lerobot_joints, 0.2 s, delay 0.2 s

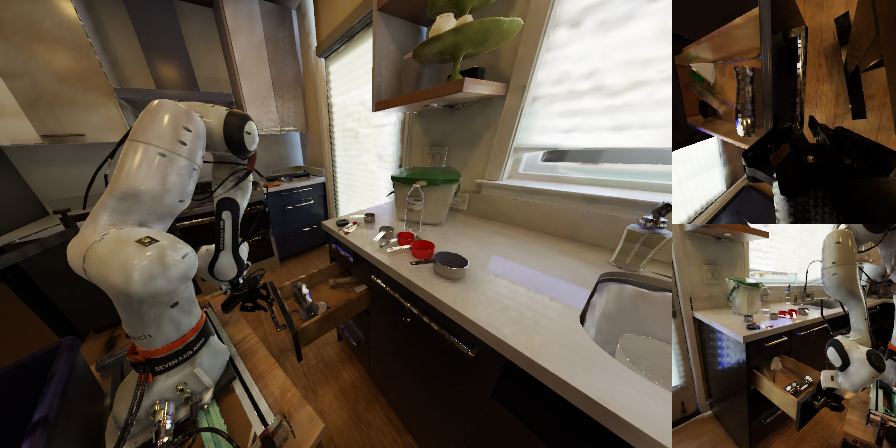R joints 20 35 22 -153 -112 135 78, 247 164 -232, 43 -28 -86, -84 22 -49, 27. Camera 54 -466 379, 64 65 -41, 69 -72 -7
{"j1.pos": 19.9, "j2.pos": 34.9, "j3.pos": 21.6, "j4.pos": -153.1, "j5.pos": -111.9, "j6.pos": 135.4, "j7.pos": 77.7, "grip.pos": 31}

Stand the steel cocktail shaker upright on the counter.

{"j1.pos": 20.8, "j2.pos": 34.7, "j3.pos": 20.9, "j4.pos": -153.3, "j5.pos": -111.5, "j6.pos": 135.1, "j7.pos": 77.8, "grip.pos": 31}
